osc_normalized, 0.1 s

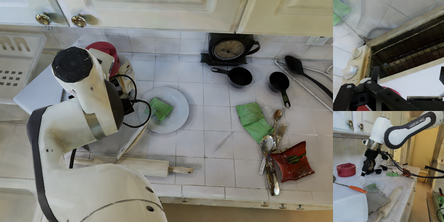R 619 206 235, 31 12 -94, -37 93 0, 87. Camera 261 16 887, 41 -3 -91, -8 -100 -1

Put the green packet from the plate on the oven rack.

[0.007, -0.066, -0.022, 0.010, -0.026, 0.045, -0.99]
